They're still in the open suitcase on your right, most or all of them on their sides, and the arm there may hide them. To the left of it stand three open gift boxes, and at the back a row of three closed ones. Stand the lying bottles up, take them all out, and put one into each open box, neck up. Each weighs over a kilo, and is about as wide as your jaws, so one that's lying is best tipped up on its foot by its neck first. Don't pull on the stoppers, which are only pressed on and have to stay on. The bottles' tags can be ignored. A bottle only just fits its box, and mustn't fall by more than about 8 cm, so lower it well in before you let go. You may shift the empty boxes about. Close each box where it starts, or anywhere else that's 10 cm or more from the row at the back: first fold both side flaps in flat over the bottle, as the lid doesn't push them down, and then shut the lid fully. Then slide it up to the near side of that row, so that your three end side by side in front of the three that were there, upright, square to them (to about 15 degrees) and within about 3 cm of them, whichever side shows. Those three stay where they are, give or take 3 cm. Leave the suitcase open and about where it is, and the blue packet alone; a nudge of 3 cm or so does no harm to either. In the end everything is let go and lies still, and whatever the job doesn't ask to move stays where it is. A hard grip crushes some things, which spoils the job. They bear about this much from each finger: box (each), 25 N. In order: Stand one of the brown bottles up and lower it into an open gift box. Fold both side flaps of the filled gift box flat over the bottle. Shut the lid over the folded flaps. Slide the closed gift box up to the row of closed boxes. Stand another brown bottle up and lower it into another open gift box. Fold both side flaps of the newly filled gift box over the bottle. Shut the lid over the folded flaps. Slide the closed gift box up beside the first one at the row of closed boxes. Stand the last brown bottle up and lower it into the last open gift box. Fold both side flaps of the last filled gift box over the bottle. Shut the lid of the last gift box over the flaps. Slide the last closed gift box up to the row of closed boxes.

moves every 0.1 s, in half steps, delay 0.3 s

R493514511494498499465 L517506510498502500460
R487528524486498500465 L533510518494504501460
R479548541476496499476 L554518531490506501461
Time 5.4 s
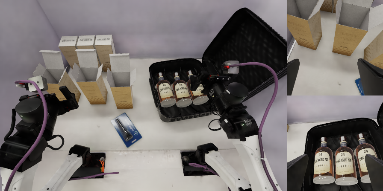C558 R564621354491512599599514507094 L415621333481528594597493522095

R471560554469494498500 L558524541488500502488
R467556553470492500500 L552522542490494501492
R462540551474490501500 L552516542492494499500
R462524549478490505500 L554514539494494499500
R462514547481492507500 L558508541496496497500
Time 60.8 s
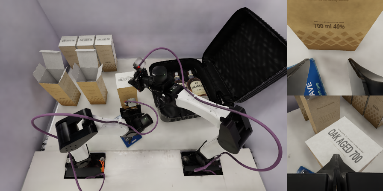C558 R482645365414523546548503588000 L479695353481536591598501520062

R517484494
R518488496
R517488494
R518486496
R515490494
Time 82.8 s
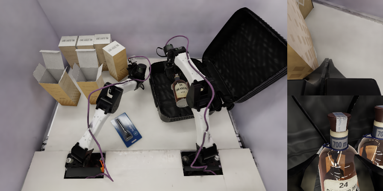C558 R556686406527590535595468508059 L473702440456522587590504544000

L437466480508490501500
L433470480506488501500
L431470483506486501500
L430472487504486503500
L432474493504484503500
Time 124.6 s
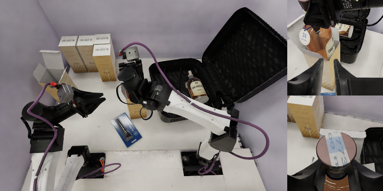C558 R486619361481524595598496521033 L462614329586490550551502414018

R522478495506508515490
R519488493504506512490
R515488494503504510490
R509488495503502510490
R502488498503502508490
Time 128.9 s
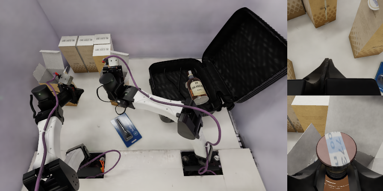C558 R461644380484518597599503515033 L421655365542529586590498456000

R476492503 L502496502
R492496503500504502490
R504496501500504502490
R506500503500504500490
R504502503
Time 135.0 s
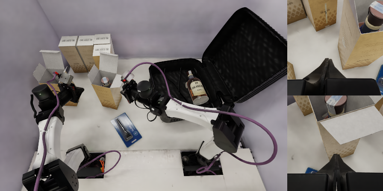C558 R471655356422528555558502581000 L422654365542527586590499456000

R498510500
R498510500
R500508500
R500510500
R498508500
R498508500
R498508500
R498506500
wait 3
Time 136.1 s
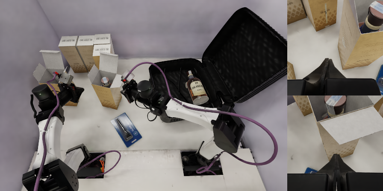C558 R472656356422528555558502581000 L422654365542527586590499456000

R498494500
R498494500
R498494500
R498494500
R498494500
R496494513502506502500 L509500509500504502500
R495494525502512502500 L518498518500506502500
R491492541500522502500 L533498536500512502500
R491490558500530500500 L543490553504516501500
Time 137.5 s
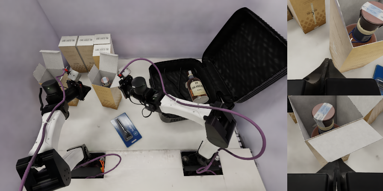C558 R468654364427528563565501576000 L430658371552531580585496447000

R491478505496506497500 L503420522508498501500
R490492503493506495500 L504430512
R488496500495504495500 L503442506
R480502499496504497500 L504454501
R473506497 L506458499
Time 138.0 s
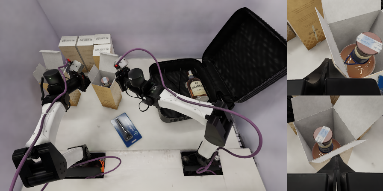C558 R466643367429526565568501574000 L434647378555526579582502443000

R468508500 L516472496
R466512502 L524480495
R468518500 L531488492
R470524500 L533486490
R471536498 L530494486
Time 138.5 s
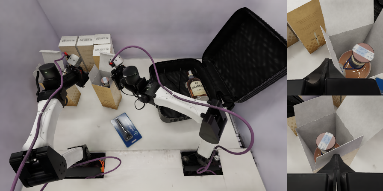C558 R461642368429528565568501573000 L435640378555527579582502443000

R469542498 L528508484
R473530497 L524534485
R479530497 L521548491
R487530496 L514538496504496498500
R493530495 L512540496
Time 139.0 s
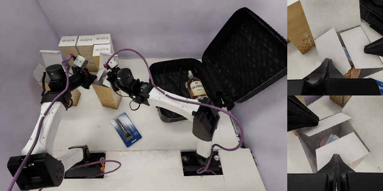C558 R456647369430529565568500573000 L442642376556528578581501442000

R497516492 L508540497492496497500
R501502492 L506540497488496498500
R503480490 L503526496483496496500
R505458489 L499512496483498496500
R503460492 L499502496483498496500
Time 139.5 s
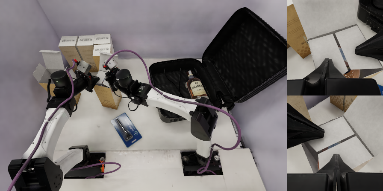C558 R454647369429527566568501573000 L444643375555522581582506443000

R503476492 L498496496484498498500
R505500489 L498490496488498498500
R505506489 L498484498492498497500
R503502492 L498478500
R501498492 L498472502
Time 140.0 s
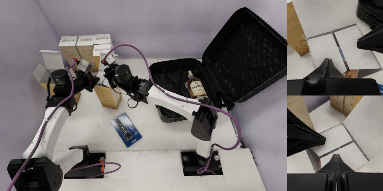C558 R455641369430527566568501573000 L444643375555525580582503443000

R501496494 L499468504
R501494496 L499472504
R504494499 L499478504
R504494499 L499484504
R504494499 L499484504
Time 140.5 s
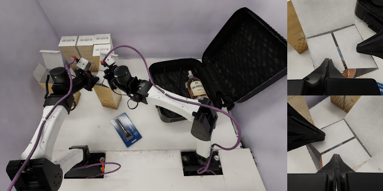C558 R455643368430529565569501573000 L444642374555528579582502443000

R504494499 L499482506
R504494499 L499484504
R504494499 L498488502
R502494500 L498496500
R502496500
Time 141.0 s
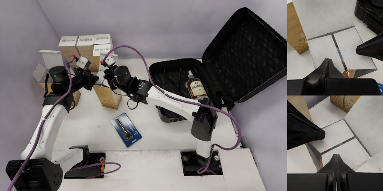C558 R455642368431529566569501572000 L444640374555528579582501443000

hold
hold
hold
R500504502
hold
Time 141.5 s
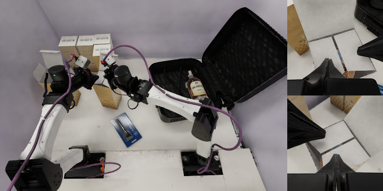C558 R455641368430529566569501572000 L444639374555527579582500443000

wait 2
R514496502 L489494489
R529488502 L475488479
R545486508507500507500 L458490457500500502540
R557480519512500513500 L450490438502504502540
R556482527516502516500 L455494429502506504540
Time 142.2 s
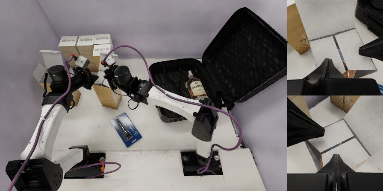C558 R455642368431529566569501572000 L443639375555527579582500443000

R551478538523500521500 L458512427501508504524
R546480540527500525500 L464532426496510502520
R539482537527498523500 L471544435494510501511
R527480555525498519500 L477568447492504501500
R515478569520496516500 L484582458492500499500
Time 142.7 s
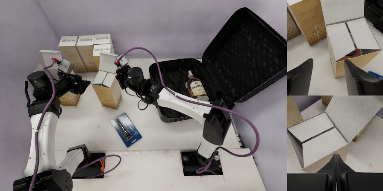C558 R468643371432523569572503570000 L430635365549525583586502449056

R509486584517494510500 L491600475492492499500
R504512592511494505500 L489604489492484501500
R478526581506494499500 L488600504496478502500
R458518564506492499500 L480596515499472504500
R439500542508492501500 L478592519499468504500
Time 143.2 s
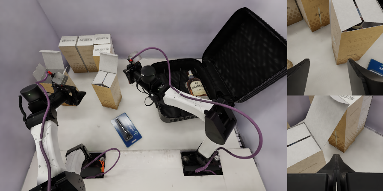C558 R476642382432510573573504568000 L423646357546528584588499453062

R431490529508492501500 L475590521501466504500
R434480521508494501500 L473588522501464504500
R435476510506494499500 L470586520503462506500
R443466499503496496500 L470584520503462506500
R453458494501498494500 L470582520503462506500
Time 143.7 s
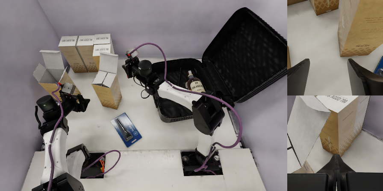C558 R472645393431509572573504568000 L421665357533532589594497466062

R454472470494500489500 L468582520505462505500
R451490448490500483500 L466584521503460506500
R448514428485500478500 L468578518505462505500
R451518418483500478500 L468566518509462507500
R468508438488500483500 L472536518513468506500
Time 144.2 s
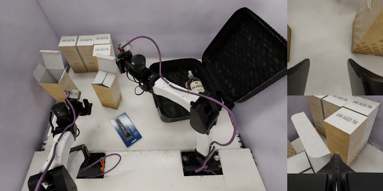C558 R463634390430505571571504570000 L417684359515537592599498485062

R474496439488502485500 L478504515517478508500
R478486438488504487500 L484472514521486507500
R484476452491506493500 L491472509519492506500
R482488452493504495500 L498488500510494503500
R487504461493504495500 L501496496506496503500
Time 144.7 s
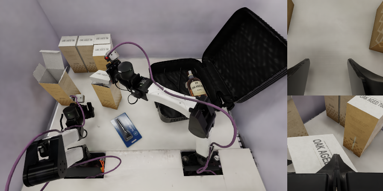C558 R454639376429520568570501572000 L413698360500541591600499501062

R495522474496506497500 L501502492
R493536479 L503504492
R496552482
R492558487 L500496500
R491540491 L500496502
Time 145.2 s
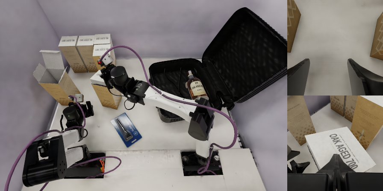C558 R451641368431525568570501571000 L412696361497537593600500504062

R489536491
R489536491
R491536491
R496520488495498495500
R502502486493498495500
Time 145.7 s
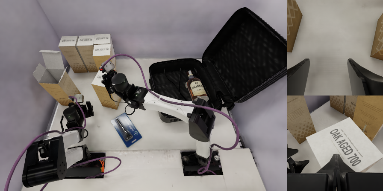C558 R451646367432523569572501570000 L412695361496535594600501504062

R502502486493498493500
R506490483495498493500
R508478483495498495500
R508470483495498495500
R506464485
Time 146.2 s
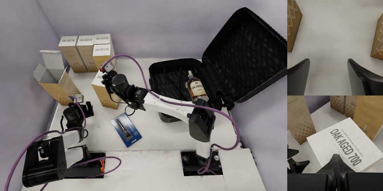C558 R451646366432523570572502570000 L412695361496535594600501504062

R504458487
R503452490
R503446492
R501440492503498506500
R501438492503498508500
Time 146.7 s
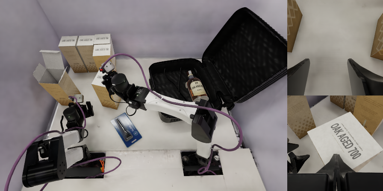C558 R453646364433528569571501570000 L412695361496535594600501504062

R499442492503498508500
R497448494503498508500
R495454495503498508500
R495456495503498508500
R495456495503498508500
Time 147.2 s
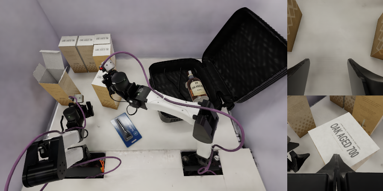C558 R454644364433529568571500570000 L412696361496536593600501504062

R495456495503498508500
R495460495503498508500
R497470494
R498488496
R498502500
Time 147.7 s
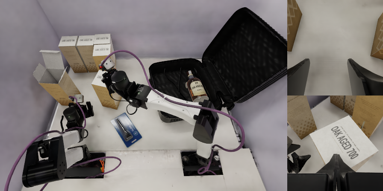C558 R454641364432527568571501570000 L412696361496536593600501504062

R498510500
R498510500
R498508502
R498508502
R498508502
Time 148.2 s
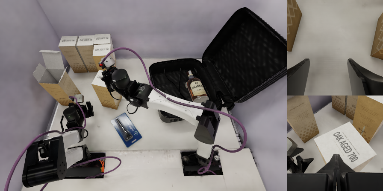C558 R454637363431525568571502571000 L412696361496536593600501504062

R498508502
R498508502
R498508502
R498506502
R515510506499494496540
R530512510499488496540
R557520517499476492540
R584524523499468490524
R581510522501468494520
R572514513503462496511
R561532500503456494500
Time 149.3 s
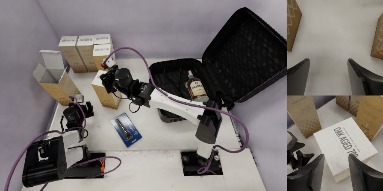C558 R457640364427528563566503575046 L412696361496536593600501504062

R543570492503454492500
R529588492503456492500
R515574492505464495500
R501570490508468499500
R493578493508470499500
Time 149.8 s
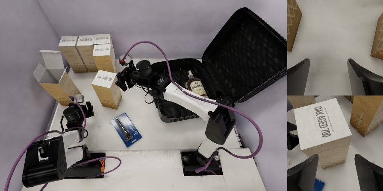C558 R470645369420532550554504584061 L412696361496536593600501504062

R492598499506474497500
R494618503503474494500
R497622504503476494500
R498614502505476495500
R500608502506478497500
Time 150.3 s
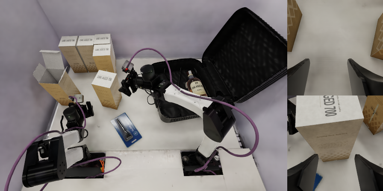C558 R472659367412534534537504593061 L412696361496536593600501504062

R500608500506478499500
R500598500506480499500
R500596500506484499500
R500592500506486499500
R500588500506490499500
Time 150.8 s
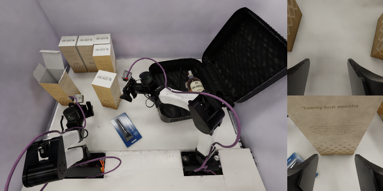C558 R470678367410537523526505596061 L412696361496536593600501504062

R502588500504492499500
R498566500504494499500
R492544501504496499500
R476526505506496499500
R463516513506498499500
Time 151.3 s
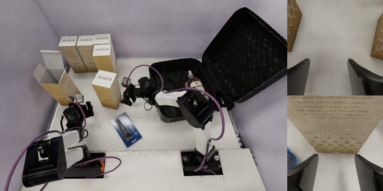C558 R468691368409537518521504598061 L412696361496536593600501504062

R446510519506496501500
R440508518504496499500
R442514518502494498500
R435514512502492498500
R426512508502490498500
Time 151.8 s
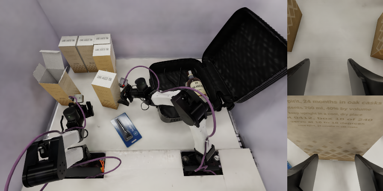C558 R463694370408536517520503598061 L412696361496536593600501504062

R424512506502488498500
R424512504502488498500
R424512502502486498500
R425516500502486498500
R425518500502486498500
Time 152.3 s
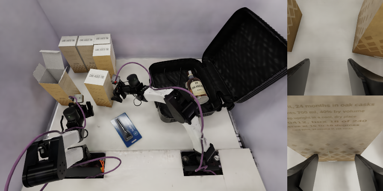C558 R453694375408536515517503598062 L412696361496536593600501504062

R446518491502488498500
R450520488502486498500
R454520488501486496500
R448518491502486498500
R458518485504488498500
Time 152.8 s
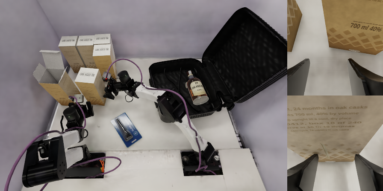C558 R440693379407535511513503599062 L412696361496536593600501504062

R465520480504488498500
R469520480502490498500
R465520482502488498500
R463520481504488499500
R465520480504488499500
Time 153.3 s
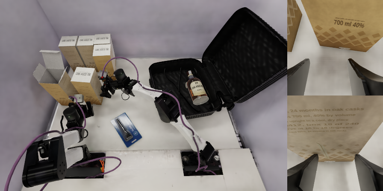C558 R434693381407536508510504599062 L412696361496536593600501504062

R467520480504490498500
R467520478504490498500
R473520477504490498500
R479520475504490498500
R483522476502492498500
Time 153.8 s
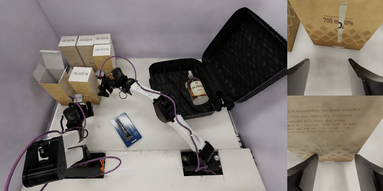C558 R431693383407536507508504600062 L412696361496536593600501504062

R483520476502492500500
R483520476502492500500
R483520476502492500500
R483520476502492500500
R485518478502492500500
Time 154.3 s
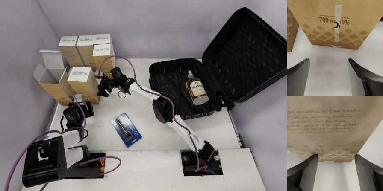C558 R430693383407536506508503600062 L412696361496536593600501504062

R488510481502494500500
R493500491
R498492500
R501488504
R501488504
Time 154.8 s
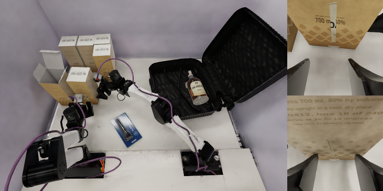C558 R428697380407538504505503600062 L412696361496536593600501504062

R501488504
R501488504
R501488504
R501490504
R501490504
R501490504
R516478502 L501500510
R531470502 L501500522
R551450501 L503500536500498500500
R569422505 L502494544
R567406518504506503500 L501490540506498499500
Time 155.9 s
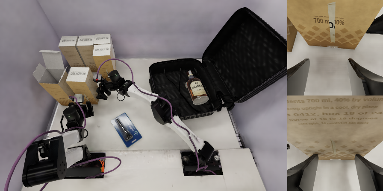C558 R428697379407537502504503600062 L412696361496536593600501504062

R558386527507508505500 L501486538508496499500
R553388533506510501500 L503488538508496499500
R552420530501510496500 L507488535506498497500
R549424522497510490500 L505488540506498497500
R549414520497512490500 L502482548508498497500
